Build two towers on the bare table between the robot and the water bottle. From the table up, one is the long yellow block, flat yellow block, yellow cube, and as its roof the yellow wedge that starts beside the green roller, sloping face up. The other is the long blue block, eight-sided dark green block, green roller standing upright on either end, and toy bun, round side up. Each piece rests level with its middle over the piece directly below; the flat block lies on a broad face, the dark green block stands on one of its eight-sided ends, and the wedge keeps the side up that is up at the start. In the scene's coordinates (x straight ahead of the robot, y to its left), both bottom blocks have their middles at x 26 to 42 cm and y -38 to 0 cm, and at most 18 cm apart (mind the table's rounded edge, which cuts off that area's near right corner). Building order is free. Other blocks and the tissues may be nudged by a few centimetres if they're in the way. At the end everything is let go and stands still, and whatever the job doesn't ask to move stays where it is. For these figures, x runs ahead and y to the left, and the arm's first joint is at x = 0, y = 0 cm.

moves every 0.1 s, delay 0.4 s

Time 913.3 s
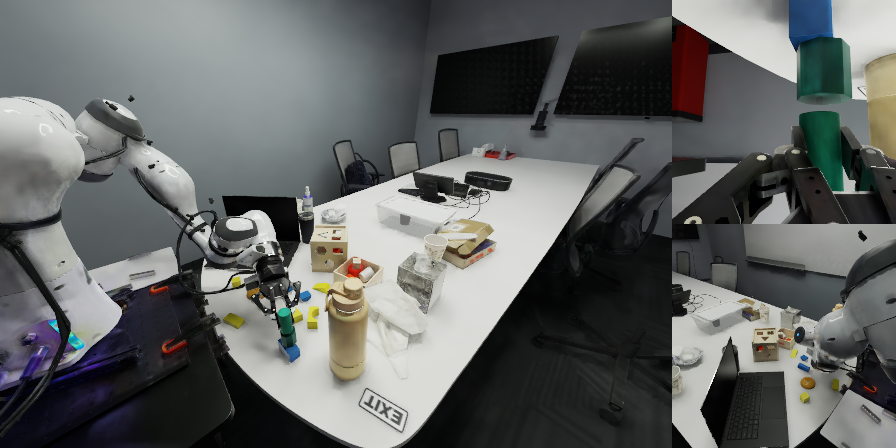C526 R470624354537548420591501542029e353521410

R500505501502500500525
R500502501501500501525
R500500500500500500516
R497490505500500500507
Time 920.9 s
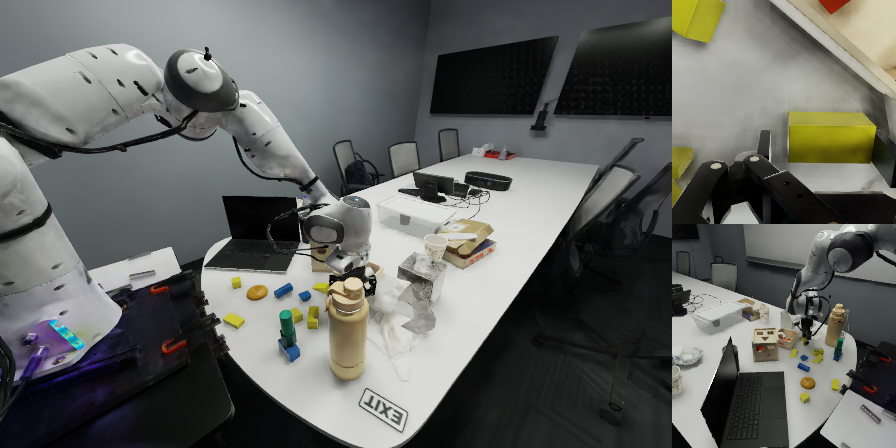C526 R513645389498600499600502498073e430500389

R502502501500500500460
R500491500500501500460
R499480500500501500460
R493462498500498500490
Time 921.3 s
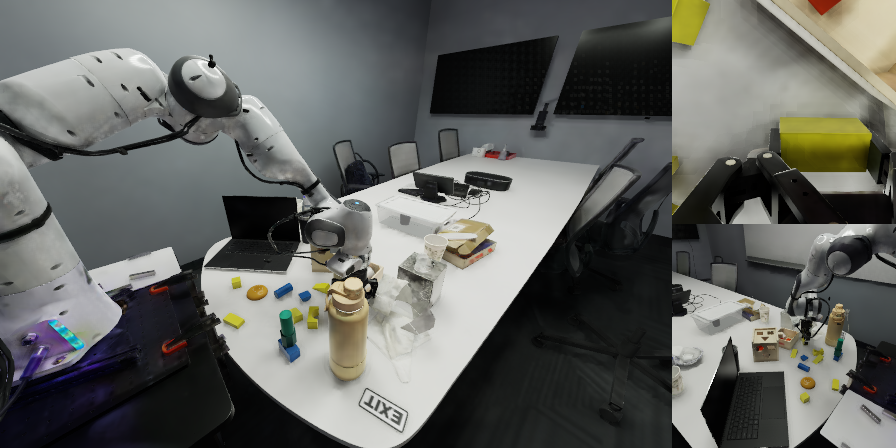C526 R515647390500600499600500498060e431502388

R487444495500495500490
R465438489499488501490
R442440484499483502490
R423454479499477503490
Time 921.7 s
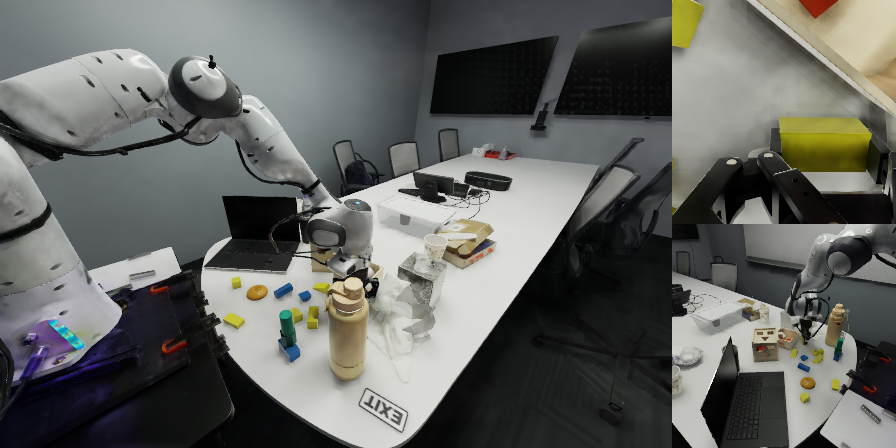C526 R516646390500600500600500498059e431501388

R412466476498474503490
R409478476499471503490
R410485477500470503490e481444477
R413489478500469502490
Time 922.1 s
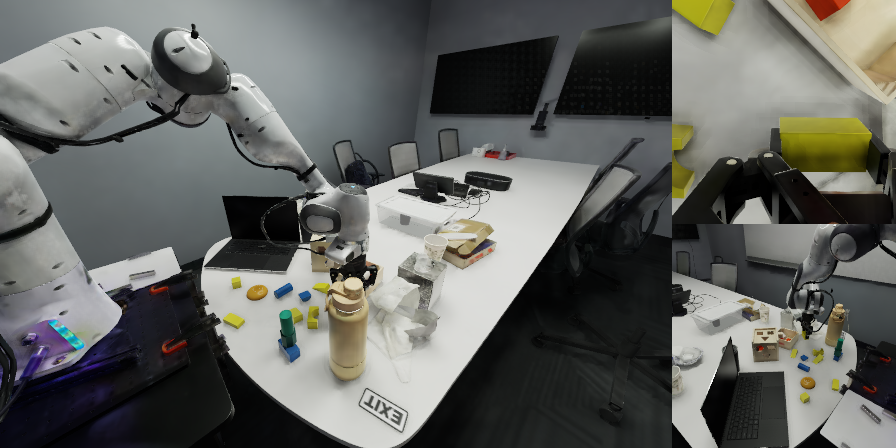C526 R513634389503600500600497510059e427490388

R417491478501468502490
R420494477501469502490
R422497477501469502490
R427501477501472502490
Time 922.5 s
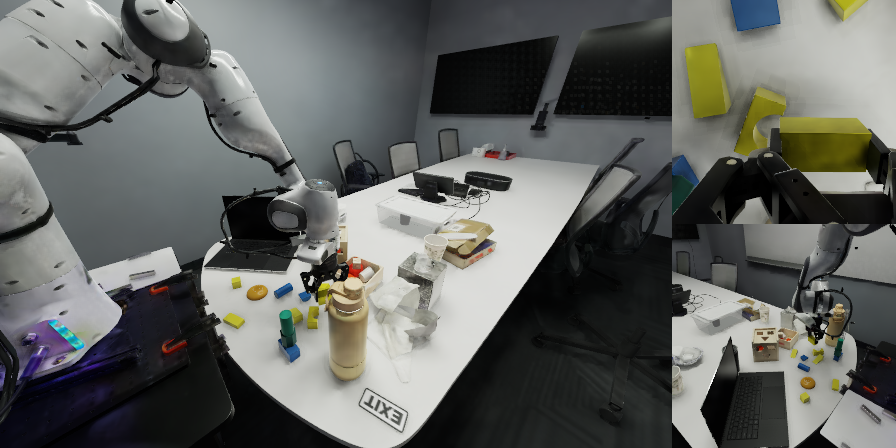C526 R491632384502600498593499538059e421478386

R432505477501474502490
R445508479501479502490
R456513480501483502490
R472517483501487502490e557531430
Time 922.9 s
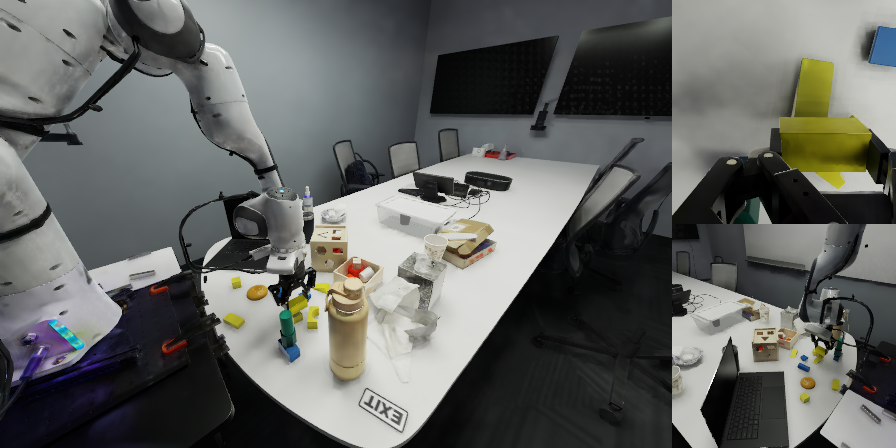C526 R469636379502600498577500564059e423472380

R480522487501490502490
R484518493501493501490
R486510498499495501490
R488503502499496500490e500502505
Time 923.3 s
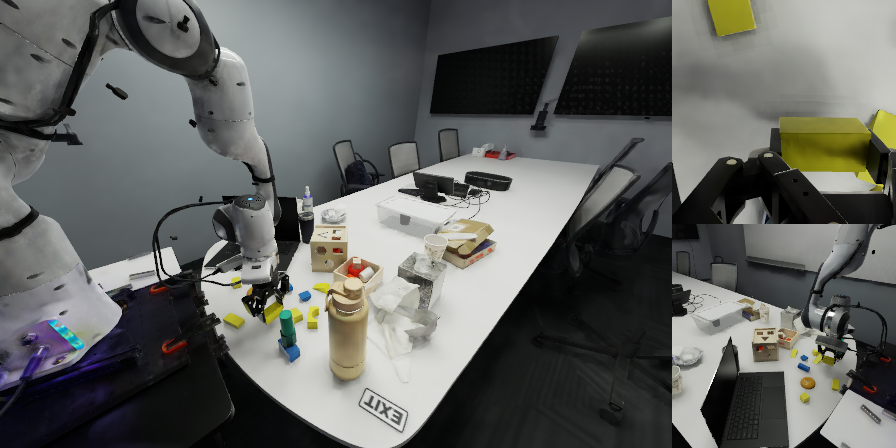C526 R454639375501600499562500578059e436475364

R493498503499497500490
R495497502
R496497499
R497497497
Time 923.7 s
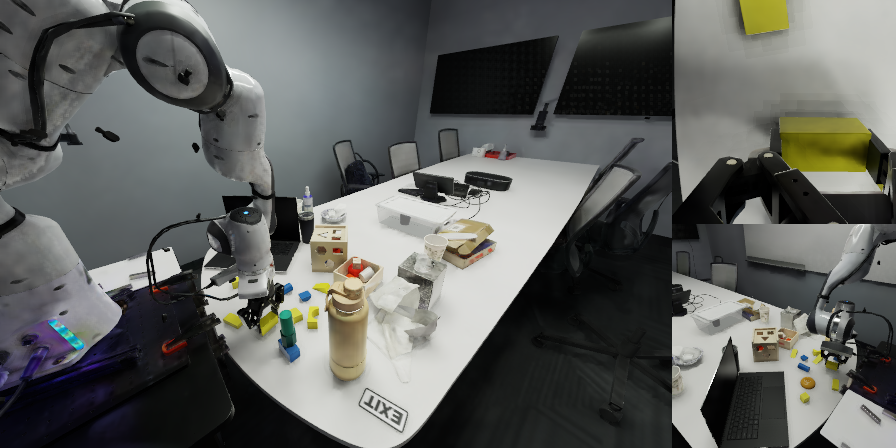C526 R451644372500600500559500581059e446483352

R497497495
R498496495
R499496496
R499496498e499496496
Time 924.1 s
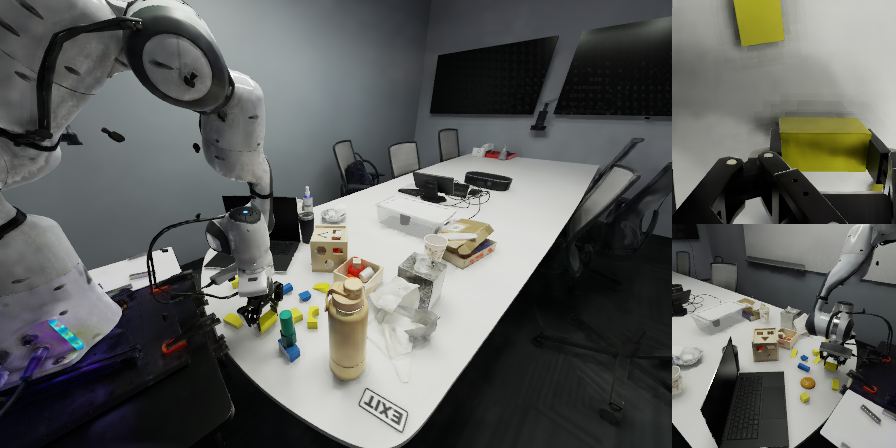C526 R450645374500600500557500582059e446483354

R499497500
hold
hold
R499501502
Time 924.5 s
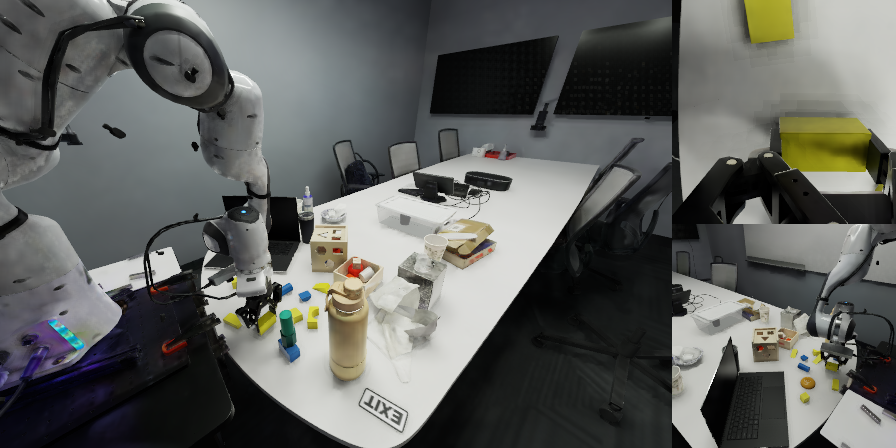C526 R450644372500600499557501582059e445482355

R499501502
R499501502
R499501502
hold
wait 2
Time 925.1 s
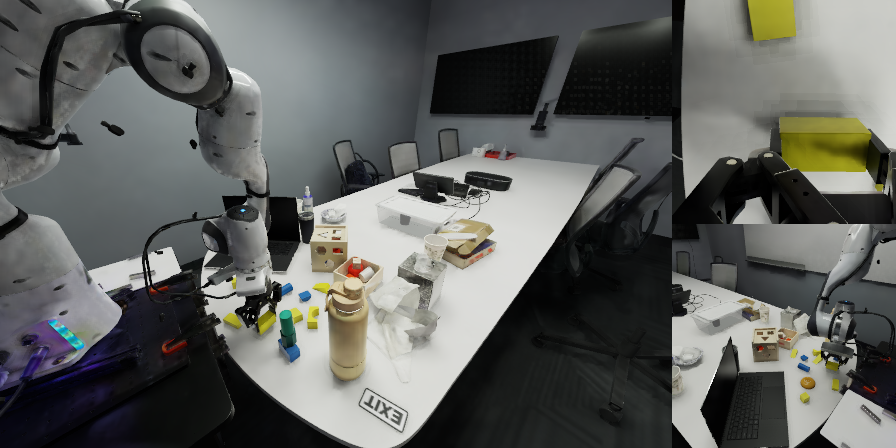C526 R450643372500600499557501582059e445482355

hold
hold
hold
hold
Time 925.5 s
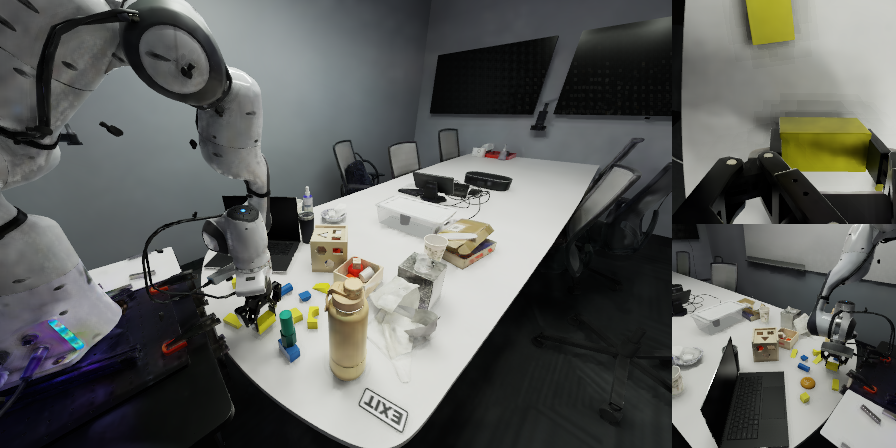C526 R449643372500600499557501582059e445481354

hold
hold
hold
hold
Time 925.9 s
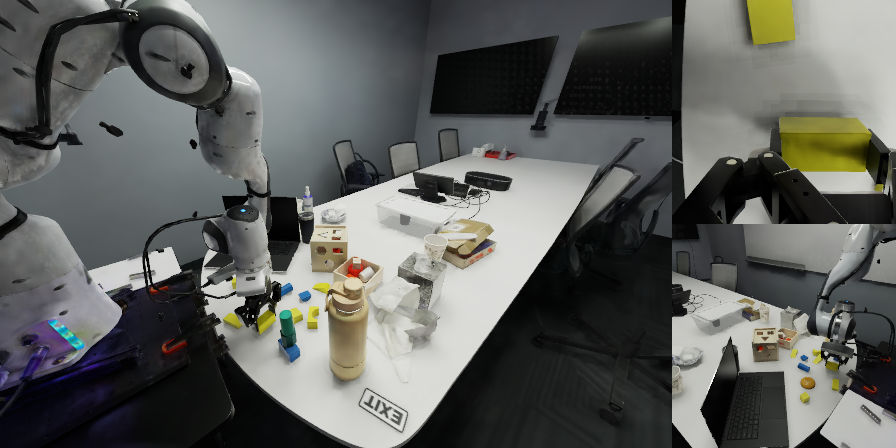C526 R449643372500600499557501582059e445482354

R501506500
R502510500
R502513500
R502513499
R502511497
R502508497
R503505497
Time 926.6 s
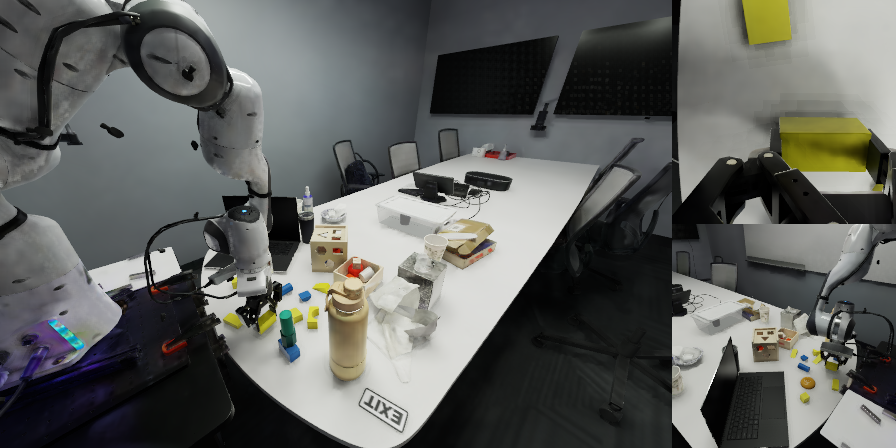C526 R450644373500600500557500582059e445482354

R504503497e498500505
R504502497e497498506
R503502497
R502502497499500498524
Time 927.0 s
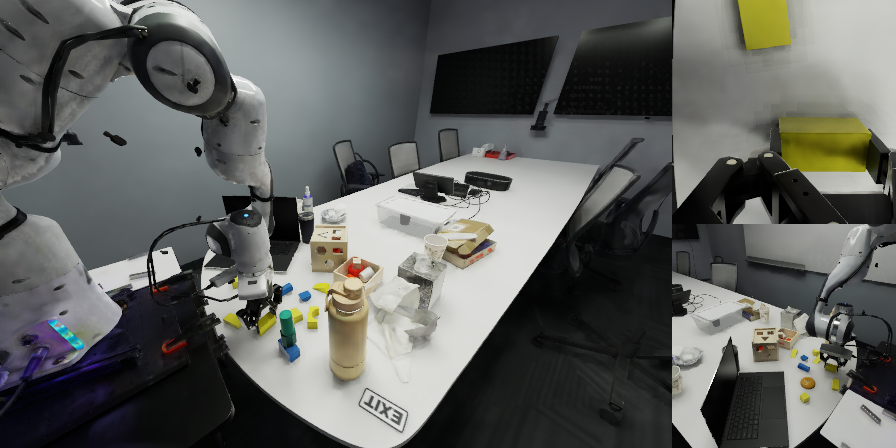C526 R449647373498600500558501582059e446485354

R502502496499500498524
R502502496499500499524e496497509
R501502496499500499517e495497509
R498489497499500499508
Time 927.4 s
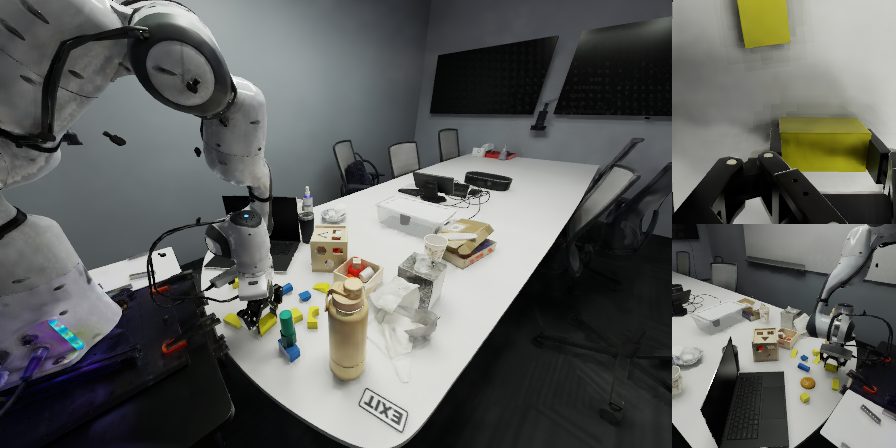C526 R449647373499600500557500582059e446485354

R496476500
R490456505500500500464
R485439508500500500464
R472441511507498511467
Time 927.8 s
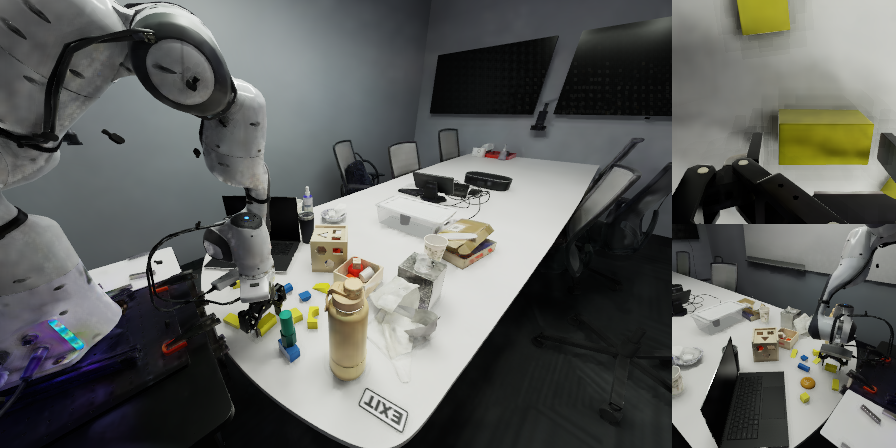C526 R451648372500600500557500582084e446484355

R461448514514495520477
R461463507519494528487
R466476497521493532500
R475490489519492530500
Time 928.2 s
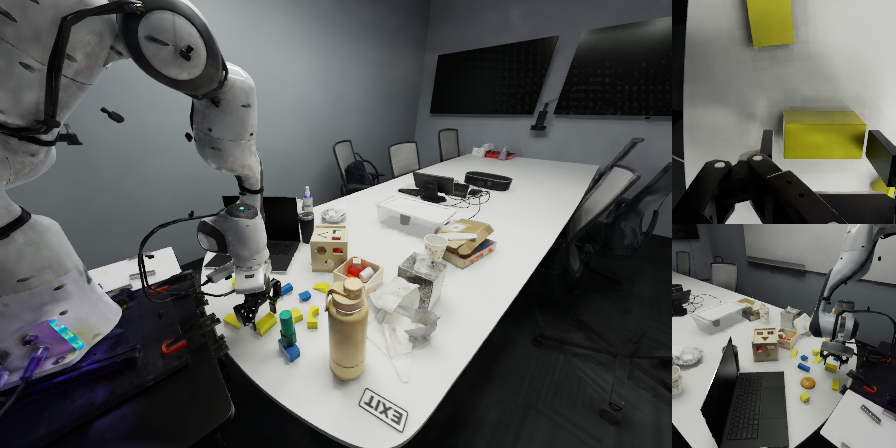C526 R448641374499600500556501583065e441477358

R481502487517493527500e523512469
R488509495514494520500e527521477
R492514502511495515500
R496513506508496509500
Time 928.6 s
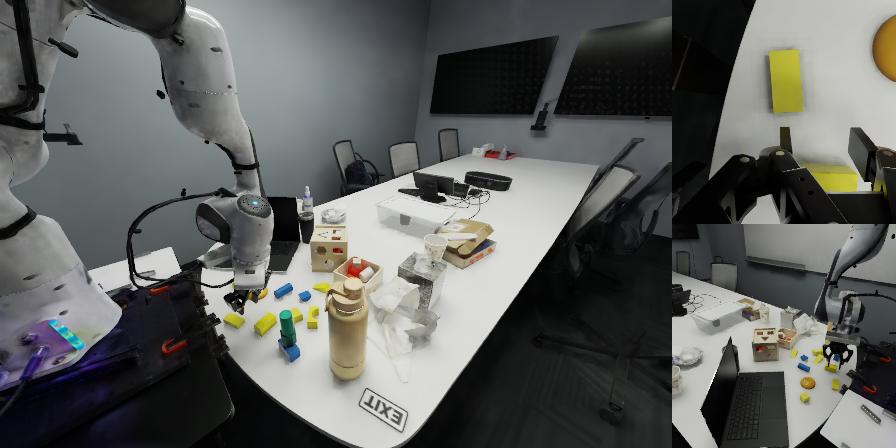C526 R436632377471594515551502586047e431463357

R498510507505497505500
R501505507504498502500
R503502506504498501500
R504500506503498501500
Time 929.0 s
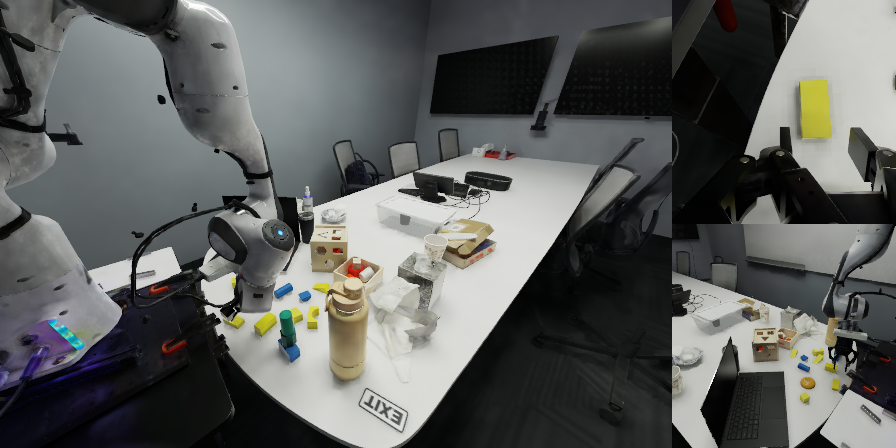C526 R431633373451584524547502588047e436466351

R504499505503499500500
R503500504
R501500502
hold
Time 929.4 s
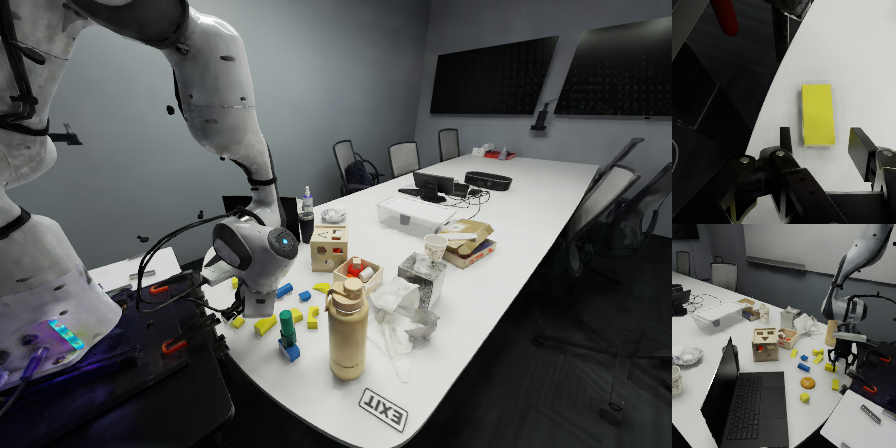C526 R430635374448582525546502589047e438468351

hold
hold
hold
hold
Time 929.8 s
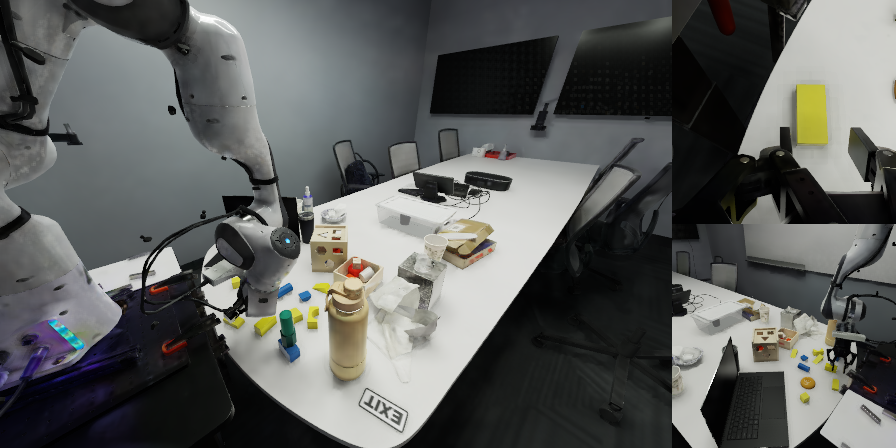C526 R431635375448582526545501589047e438469351

R500500502
R500500502
hold
hold
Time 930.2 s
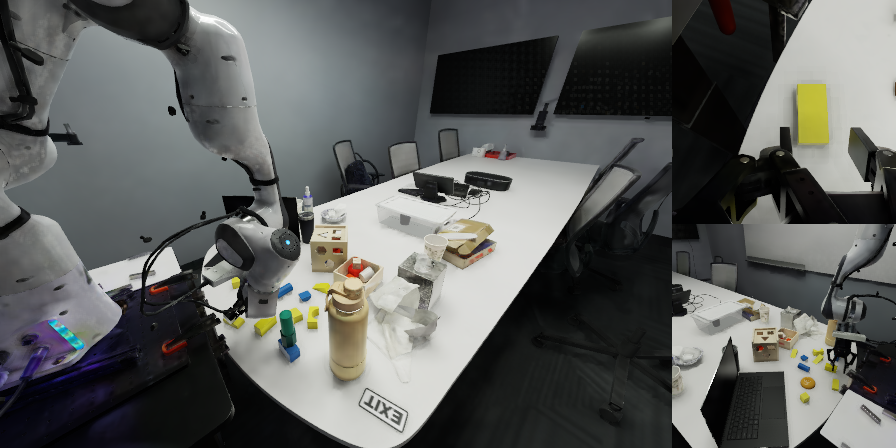C526 R431635374448581526545500589047e438469350

hold
hold
hold
R498507504
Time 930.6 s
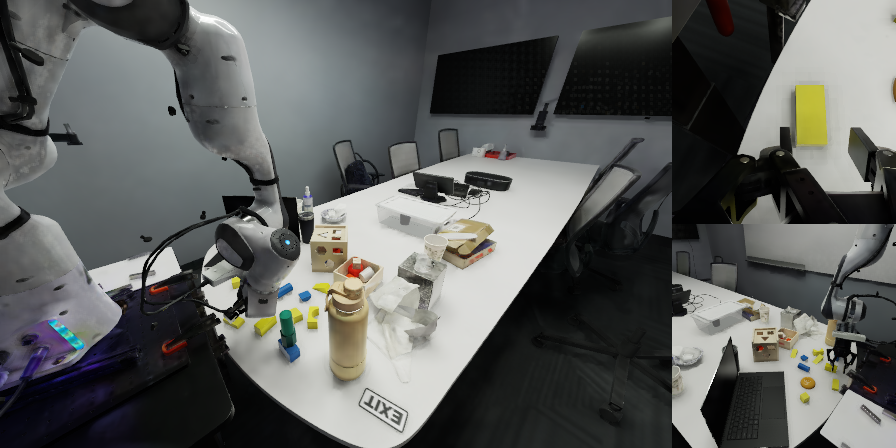C526 R431635375448581526546500589047e438469350

R496514508
R490523510
R487529509
R486530506
R486529503
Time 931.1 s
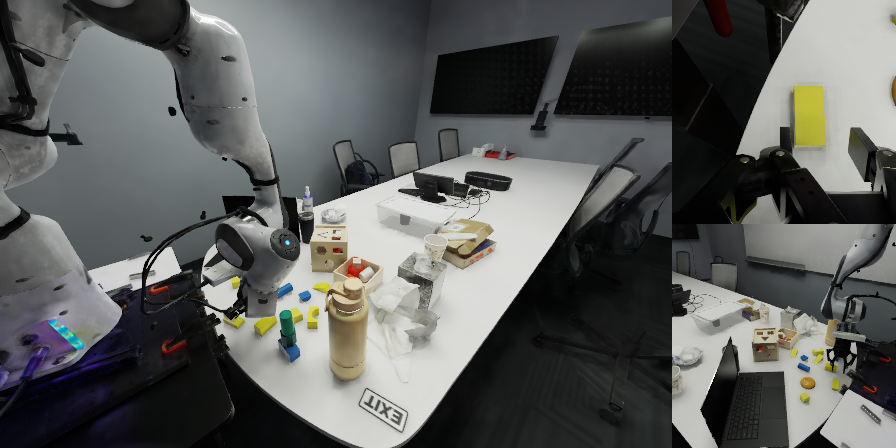C526 R430635376448581527546500589047e439470350

R490522500
R494517498
R499510498
R502506498
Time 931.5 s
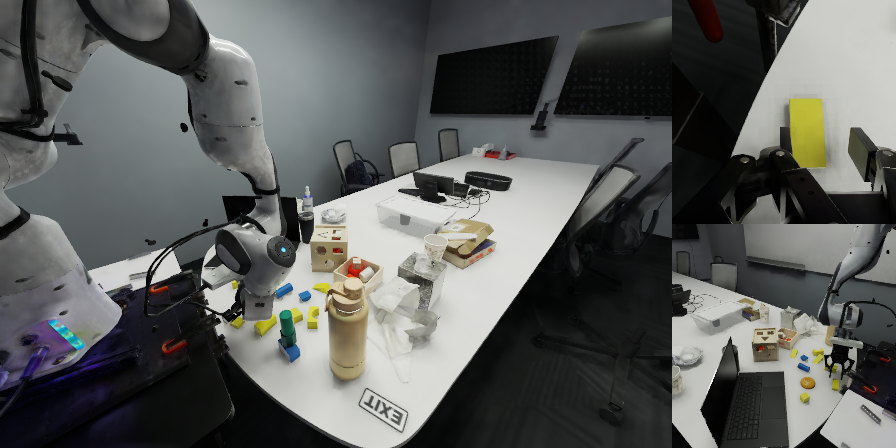C526 R426641379447580527546500589047e442475352

R503503498
R503502497
R502502497
R501502497
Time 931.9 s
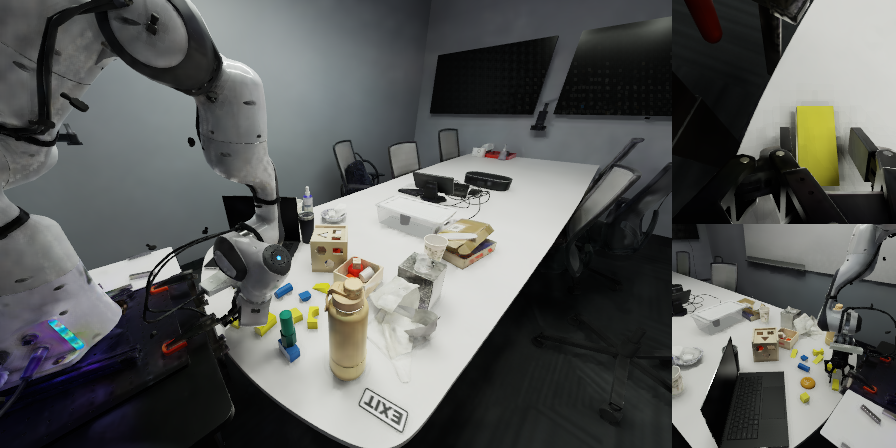C526 R423646380447580528546500589047e444480352

R499501498500499500460
R498500498500499500460
R499500498500500500460
R499500498500500500466
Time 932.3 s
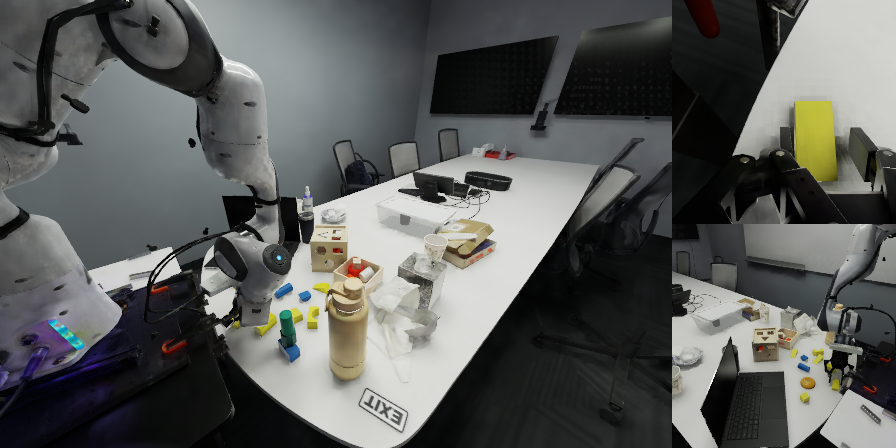C526 R424646380448581527546500589047e445480352

R499488498500500500472
R499475499500500500472
R502459499500491500472
R506445500500482500490
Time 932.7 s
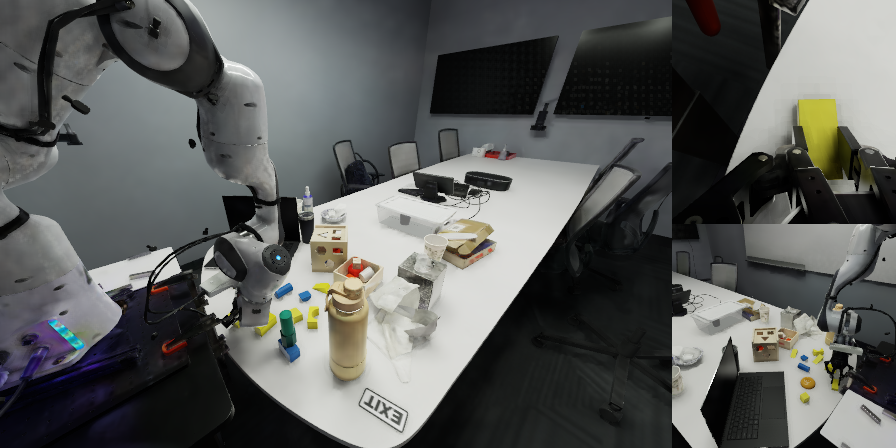C526 R424646379448581527546500589028e445480352

R514445501499468501490
R521449500498459501490
R526462498496453500490
R529474496496450500490
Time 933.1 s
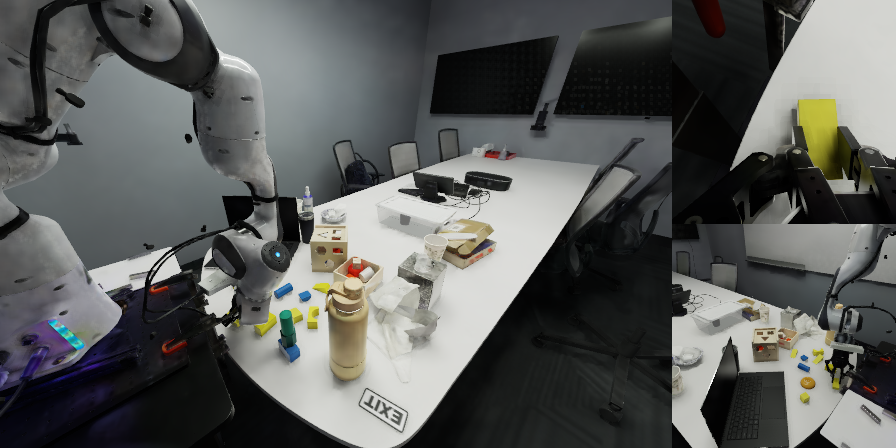C526 R424643379448581526542498591028e443477353

R532485491495449500490
R534492488495449501490
R536499485496450501490
R537504484496451501490
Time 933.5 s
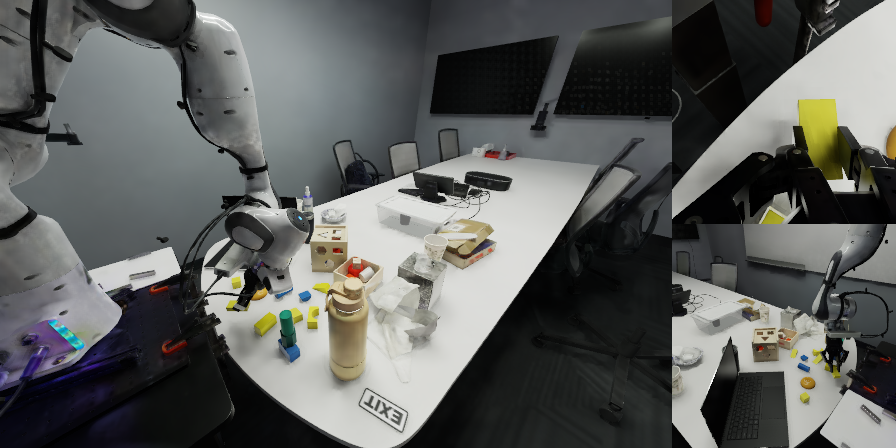C526 R431631380443582504501496600028e434467359

R534511483495457501490
R531514484495463501490
R524515486495472501490
R520515488495478500490
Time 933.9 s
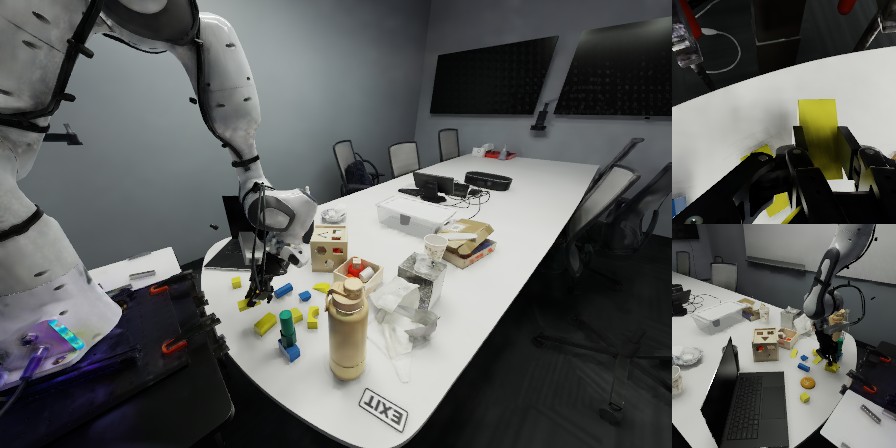C526 R440629379450583474450497587028e429467367

R516510491496486499490
R514505493496492499490
R513500495497495498490
R513498495497496498490
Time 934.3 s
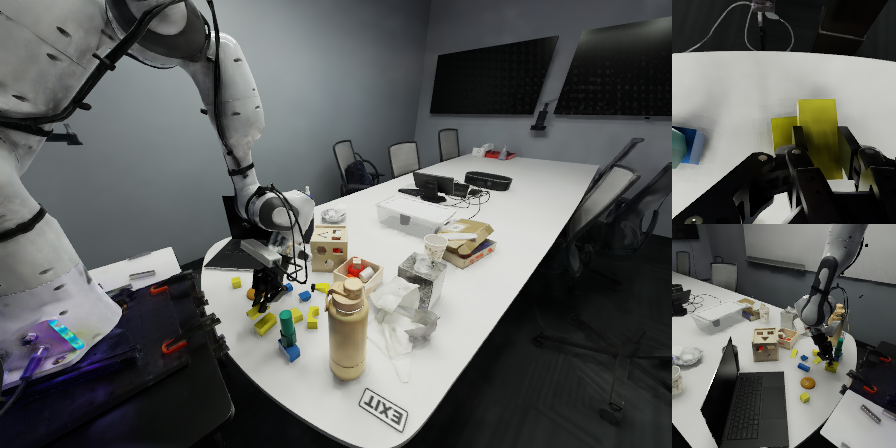C526 R445634376462582458423497564028e429472373

R512497495497497498490
R511497495497497498490
R508497496497498498490
R504498497497499499490
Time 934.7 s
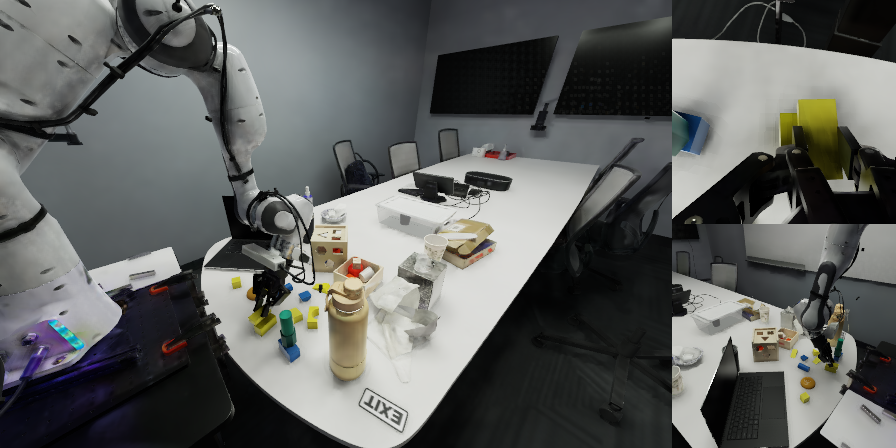C526 R446636376464582455419496559028e429475376

R501498498
R500498499
R499499499
hold
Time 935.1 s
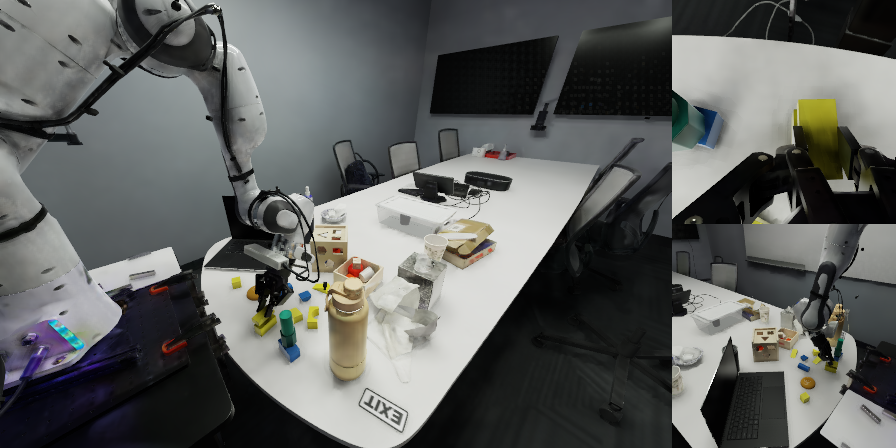C526 R449636375467582453418499557028e429475376

hold
hold
hold
hold
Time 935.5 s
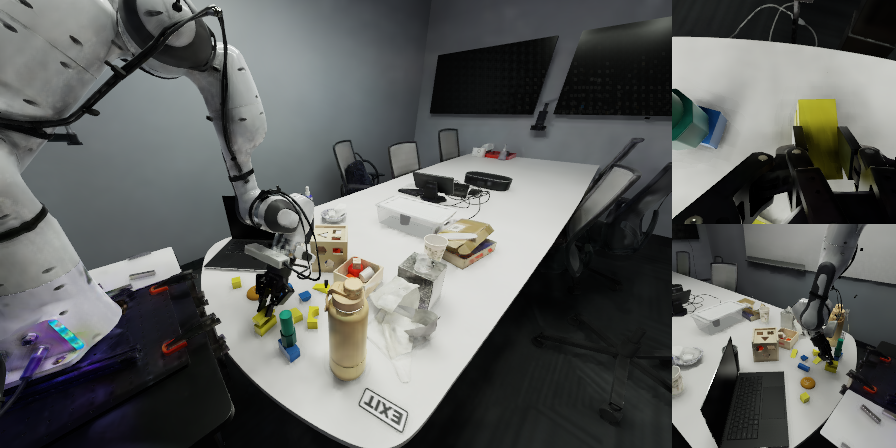C526 R449636375467581452417499556028e428475377

hold
R500504501
R501509501
R501511501
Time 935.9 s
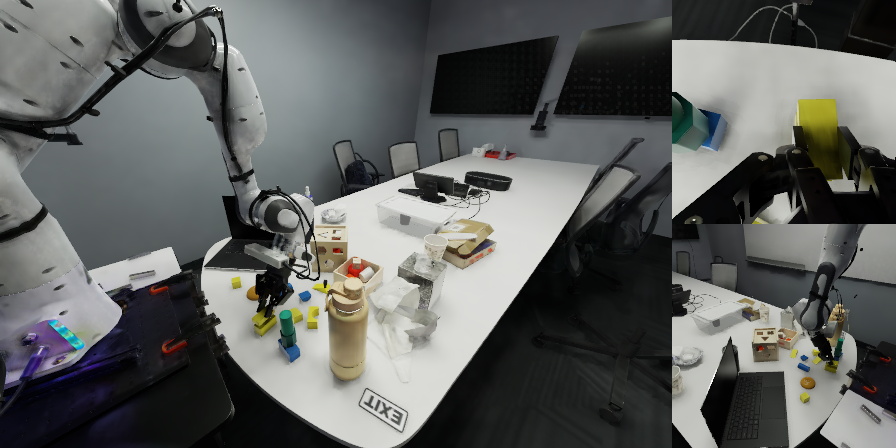C526 R449636374467581451418500557028e429475377

R501512501
R501509501
R501507502
R501504502
R501502502
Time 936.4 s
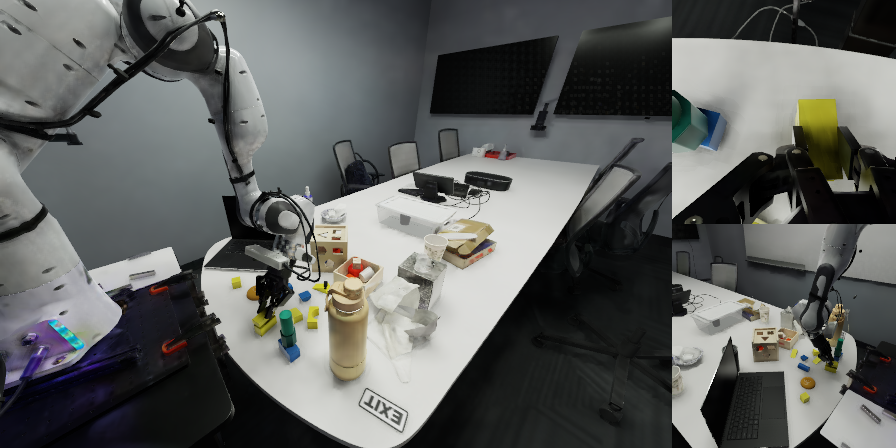C526 R449637374466581451418500557028e429476377

R500502502
R500502502
R500502502501500499525
R500501502501500499525
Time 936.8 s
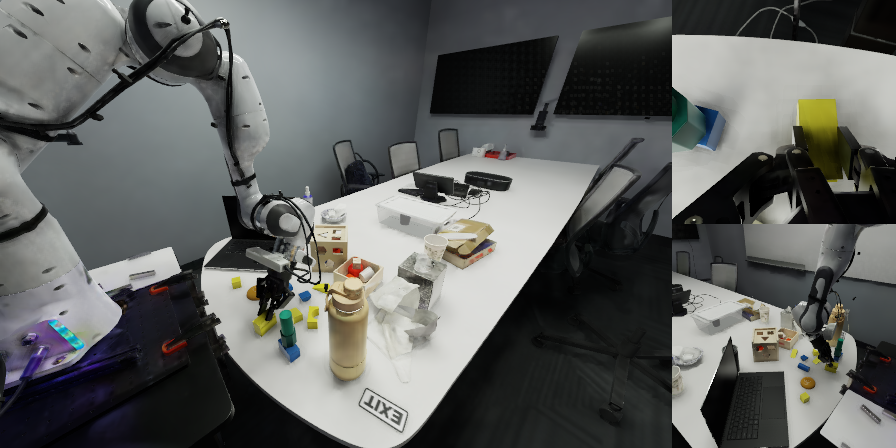C526 R449639374466580451418500557028e430478378

R500502502501500499525
R500502501501500499517
R501491504501500500508
R502480506501501500500
